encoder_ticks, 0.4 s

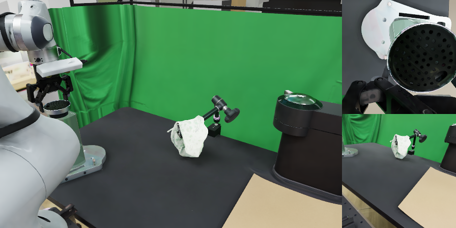R joints -64 -14 119 -120 16 126 -42, 309 469 253, 1 0 -100, -100 5 -1, 81. Camera -87 -360 635, 71 55 -44, 62 -79 0
1316,1885,3397,681,2232,3483,1565,81

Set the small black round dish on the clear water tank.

1314,1885,3399,686,2232,3481,1567,40
